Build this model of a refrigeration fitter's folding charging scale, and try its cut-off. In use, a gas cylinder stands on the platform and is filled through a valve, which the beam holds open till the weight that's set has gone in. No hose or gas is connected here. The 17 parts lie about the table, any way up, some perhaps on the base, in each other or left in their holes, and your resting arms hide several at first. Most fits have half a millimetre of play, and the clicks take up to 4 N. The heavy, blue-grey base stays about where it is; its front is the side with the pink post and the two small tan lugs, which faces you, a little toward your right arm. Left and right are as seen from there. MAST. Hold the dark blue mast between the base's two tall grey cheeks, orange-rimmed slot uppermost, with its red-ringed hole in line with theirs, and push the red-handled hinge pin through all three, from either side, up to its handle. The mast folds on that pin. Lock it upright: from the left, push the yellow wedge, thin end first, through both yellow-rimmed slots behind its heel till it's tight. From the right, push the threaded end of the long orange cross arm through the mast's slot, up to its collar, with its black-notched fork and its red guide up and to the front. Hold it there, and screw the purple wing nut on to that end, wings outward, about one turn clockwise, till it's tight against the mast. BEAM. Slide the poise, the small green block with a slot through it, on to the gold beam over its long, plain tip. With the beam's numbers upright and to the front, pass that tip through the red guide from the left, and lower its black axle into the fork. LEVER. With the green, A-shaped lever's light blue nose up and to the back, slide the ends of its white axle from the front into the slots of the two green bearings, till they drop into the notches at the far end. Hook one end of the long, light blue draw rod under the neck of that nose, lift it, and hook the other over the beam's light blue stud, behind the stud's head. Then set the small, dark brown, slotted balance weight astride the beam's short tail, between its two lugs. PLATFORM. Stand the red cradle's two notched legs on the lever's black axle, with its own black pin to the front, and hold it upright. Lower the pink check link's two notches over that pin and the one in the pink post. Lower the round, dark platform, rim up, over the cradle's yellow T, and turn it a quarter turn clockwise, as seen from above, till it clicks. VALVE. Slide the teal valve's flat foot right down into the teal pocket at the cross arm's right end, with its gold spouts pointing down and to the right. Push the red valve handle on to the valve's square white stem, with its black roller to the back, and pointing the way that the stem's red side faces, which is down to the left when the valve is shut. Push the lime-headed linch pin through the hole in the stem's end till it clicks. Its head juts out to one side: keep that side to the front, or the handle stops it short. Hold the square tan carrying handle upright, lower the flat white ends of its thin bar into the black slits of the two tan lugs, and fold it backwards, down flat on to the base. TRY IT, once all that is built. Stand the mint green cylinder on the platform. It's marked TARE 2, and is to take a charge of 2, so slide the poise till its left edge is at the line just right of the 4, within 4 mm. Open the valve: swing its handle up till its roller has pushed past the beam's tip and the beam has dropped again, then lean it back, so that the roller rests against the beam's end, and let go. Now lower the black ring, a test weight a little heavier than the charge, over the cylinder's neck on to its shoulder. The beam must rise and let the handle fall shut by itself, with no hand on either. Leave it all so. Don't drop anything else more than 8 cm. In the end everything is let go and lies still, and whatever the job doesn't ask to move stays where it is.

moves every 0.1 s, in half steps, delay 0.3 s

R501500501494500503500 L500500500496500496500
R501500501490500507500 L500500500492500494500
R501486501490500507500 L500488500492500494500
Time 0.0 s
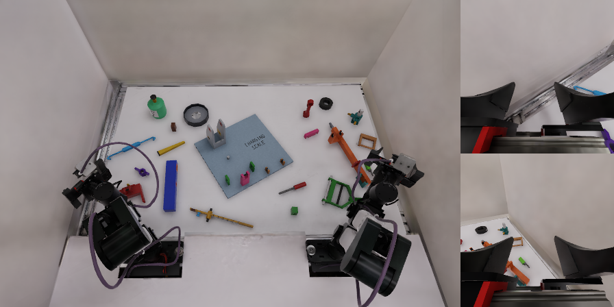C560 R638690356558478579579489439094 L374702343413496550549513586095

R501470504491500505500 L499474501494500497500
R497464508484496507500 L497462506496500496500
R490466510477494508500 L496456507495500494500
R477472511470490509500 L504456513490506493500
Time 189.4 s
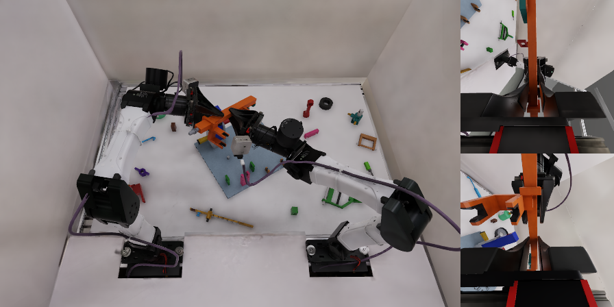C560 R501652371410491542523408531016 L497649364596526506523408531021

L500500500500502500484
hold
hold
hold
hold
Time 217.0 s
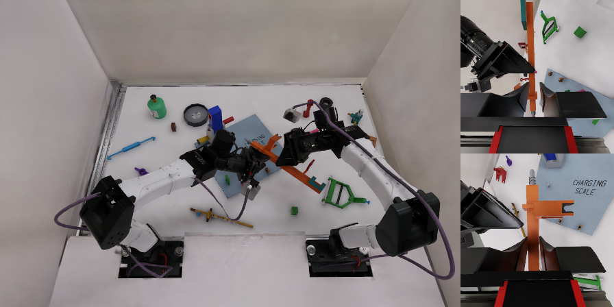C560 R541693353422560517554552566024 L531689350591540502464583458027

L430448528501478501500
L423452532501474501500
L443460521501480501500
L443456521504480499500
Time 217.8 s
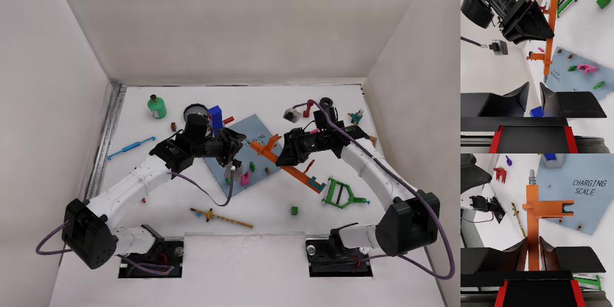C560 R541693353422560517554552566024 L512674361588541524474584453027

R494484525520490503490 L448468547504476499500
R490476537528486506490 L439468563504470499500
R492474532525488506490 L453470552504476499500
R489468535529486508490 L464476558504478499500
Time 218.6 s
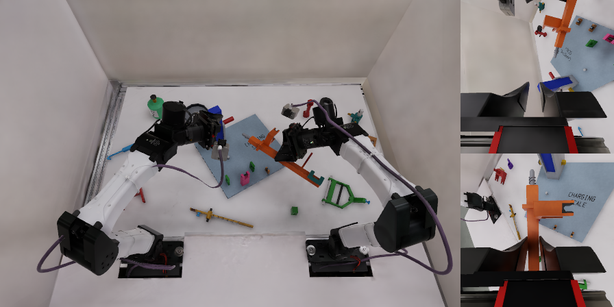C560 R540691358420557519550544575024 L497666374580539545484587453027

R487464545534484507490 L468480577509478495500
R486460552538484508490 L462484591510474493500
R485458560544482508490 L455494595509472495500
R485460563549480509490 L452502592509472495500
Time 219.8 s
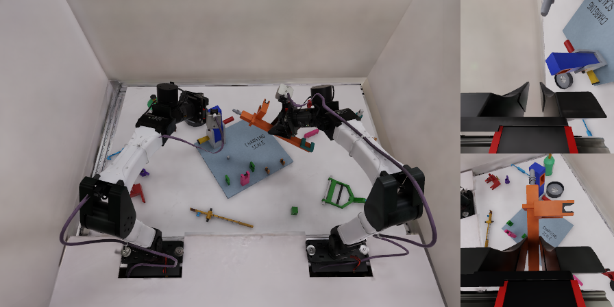C560 R535684381413542526529502596024 L481673402563542566495586450027

R491460549549486503490 L498474513507496493500
R493462545545488504490 L498476510506496495500
R493464542542488504490 L497486508504498496500
R495468538538490503490 L497492506
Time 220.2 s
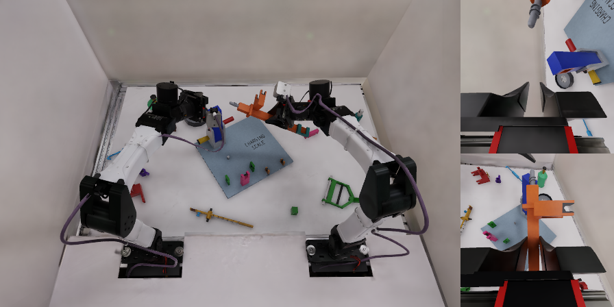C560 R533682390411535528522479595024 L480672403562541566496587450027

R498474532530494502490
R498476527524494502490
R499480525521496502490 L501504499
R499484525518496502490 L501504499
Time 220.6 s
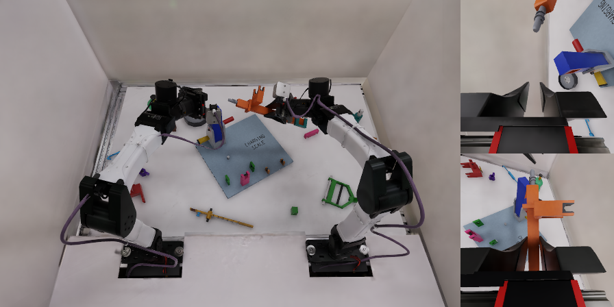C560 R531681396409530529517463591024 L480670404562538569499588453027

R499486525517496503490 L501504499
R499484520514498503490 L501504499
R502480514513498505490 L501504499
R503478509511498503490
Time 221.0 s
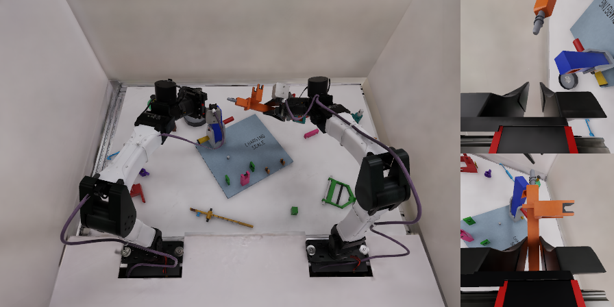C560 R531681398409529529515458590024 L480670404562538569499588453027

R503478509508500503490
R503480506507500502490
R503482506507500502490
R503482506507500502490
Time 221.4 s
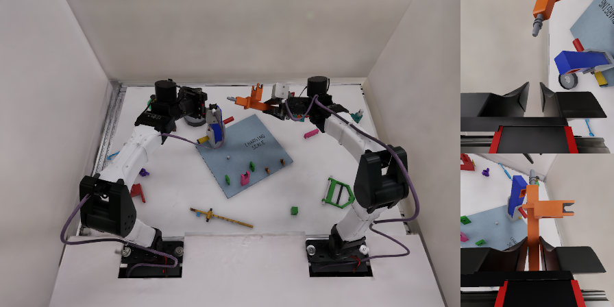C560 R531682400408527529515456589024 L480670404562538569499588453027

R501484504
R501488501
R500492500
R500496497
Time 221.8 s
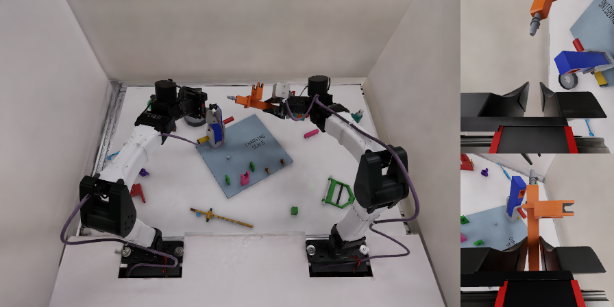C560 R531681401408526530515455588024 L480670404562538569499588453027

R500496497
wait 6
R497494511517496501490
R494490525533492500490
R492494538547488500490
R492506546554488499490
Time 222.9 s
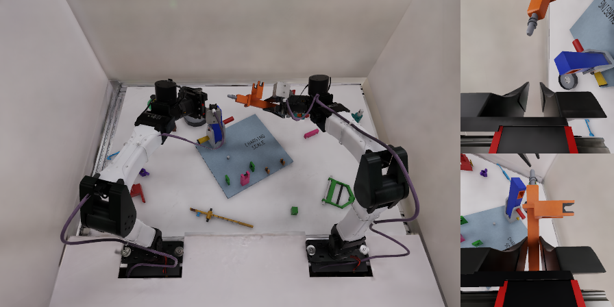C560 R531680401408526530515453587024 L480670404563538568499588453027

R494524552555488497490
R494540555554488496490
R494546549553490494490
R496548545554490493490
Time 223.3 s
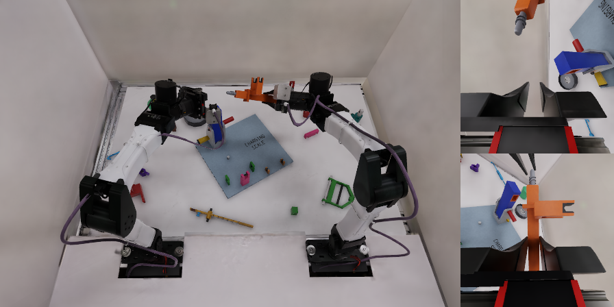C560 R530674405406518530512434574024 L480670404562538568499588453027

R496546539555490495490
R497544538557492493490
R499546534557492493490
R501546530555494495490
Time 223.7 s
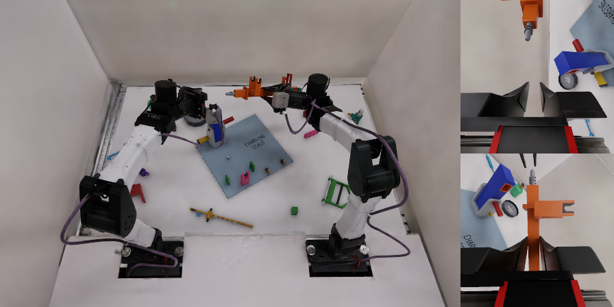C560 R529676413405510528506414551024 L480670404562538568499588453027

R501546527555494495490
R502546523553496494490
R502548520544498494490
R504548516537500495490
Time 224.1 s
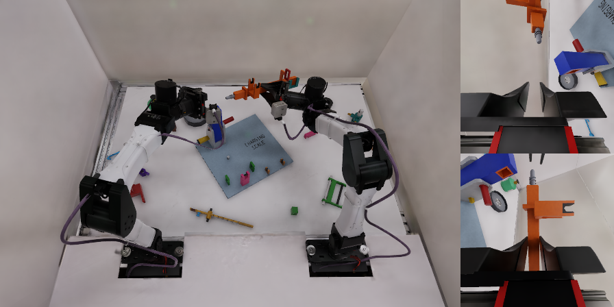C560 R528677417404504526503404527024 L480670404562538568499588453027

R498552510523502495490
R494556505511502498490
R494556503
R491558503494504497490
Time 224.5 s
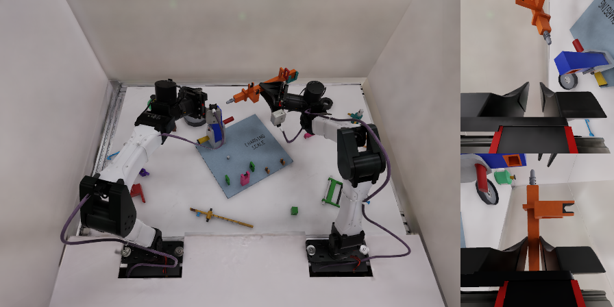C560 R528679419403499523501400500024 L480670404562538568499588453027

R491560503489506497490
R489558502487506498490
R486558500487506498490
R480556497487504498490
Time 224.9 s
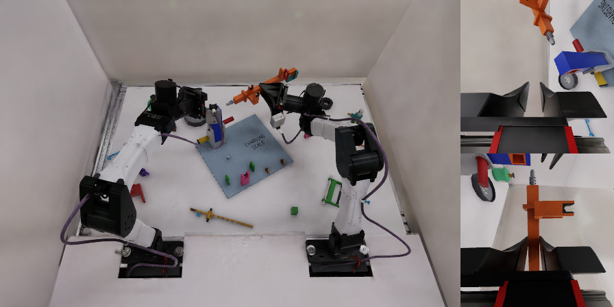C560 R528679419403498523501400495024 L480670404562538568499588453027

R477554497486504497490
R480554499486506497490
R487552504486508497490
R493552507484508498490
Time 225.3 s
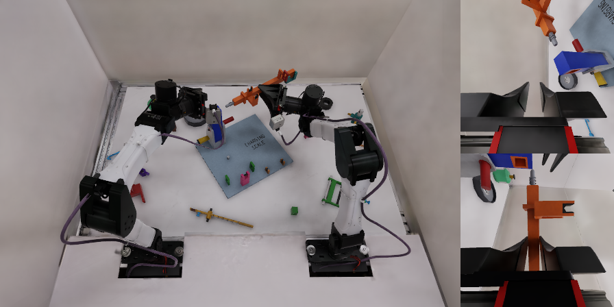C560 R527680418402498522501400494024 L480670404562538568498588452027

R496550507484508498490
R496550507484508498490
R496550507486508497490
R496544507487506498490
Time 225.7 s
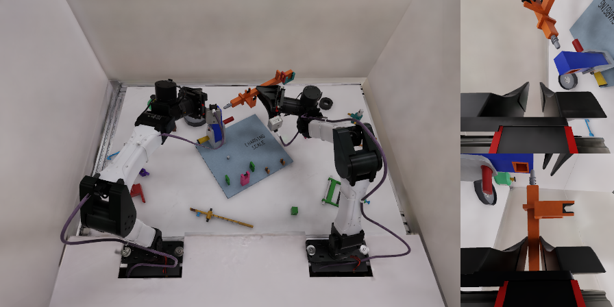C560 R525681417402498521501400494024 L480670404562538568498588452027

R496534507490504498490
R498524504493502498490
R501510501
hold
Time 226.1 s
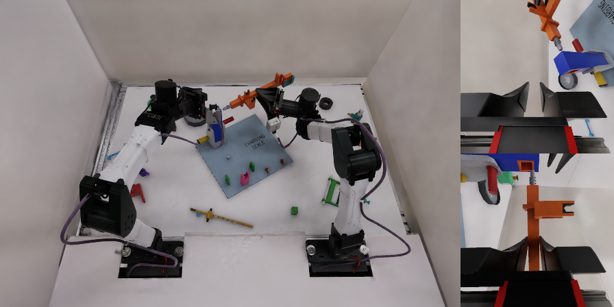C560 R525685418403500524500400498024 L480670404562538568498588452027

hold
hold
R500496497
R500496497
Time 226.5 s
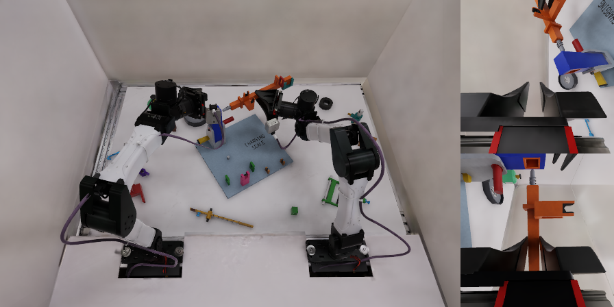C560 R525687418403500525500400500024 L480670404562538568498588452027

R500494497
R499494499
R500494500
R500494500
R500494500
R500494500
R500494500
R500494500
R500494500
R500494500
R497496497
R493496493
R489496491
R486496488
R485496487
R485496487
R485494487
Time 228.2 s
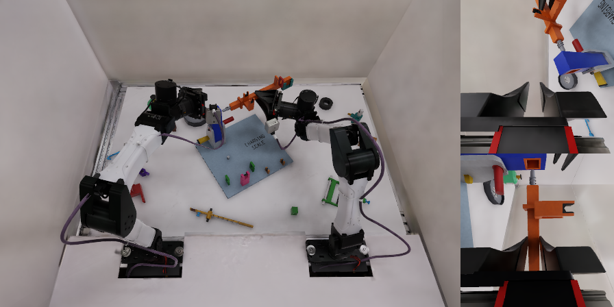C560 R524688418403501524499400501024 L480670404562538568498588452027

R486490488
R486488488504504502490
R488486490506504503490
R488482490506504503490
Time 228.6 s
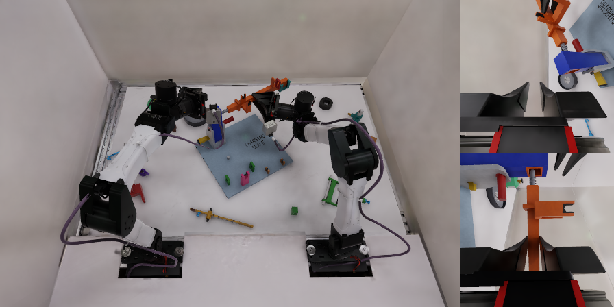C560 R522689416403501523499400502024 L480670404562538568498588452027

R486480488507504502490
R486482488506504503490
R486482485504504502490
R486482485
